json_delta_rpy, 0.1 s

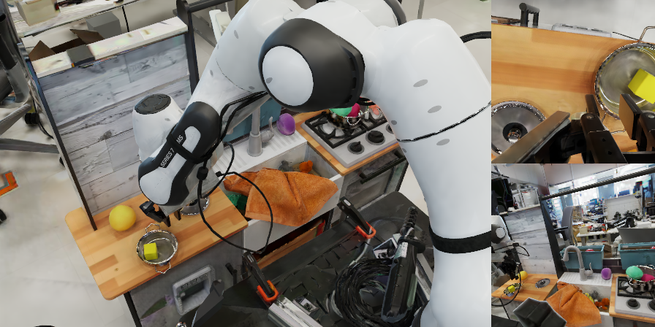R 572 221 106, -2 1 -100, -16 99 1, 27. Camera -83 422 992, 59 -36 -72, -52 -85 0

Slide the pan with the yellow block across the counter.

{"arm": {"position": {"x": 1.3, "y": 0.9, "z": -2.2}, "rotation": {"roll": 0.0, "pitch": -0.2, "yaw": 0.3}, "grip": 0.31}}
